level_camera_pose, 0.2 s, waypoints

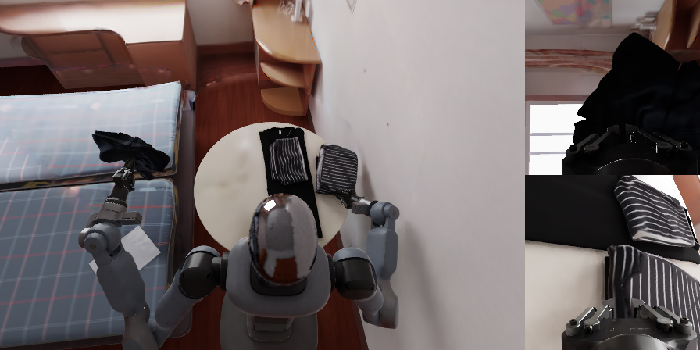R 358 1210 570, -41 66 63, 11 -64 76, 21. L -467 816 520, 5 3 100, 2 100 -4, 10. Camera 1257, 0 88 48, 100 0 0
R589803392459566563511436576021 L383704380505503600502600496010

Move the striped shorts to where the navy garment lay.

R590803393459566563511436576000 L383704380505503600502600497000
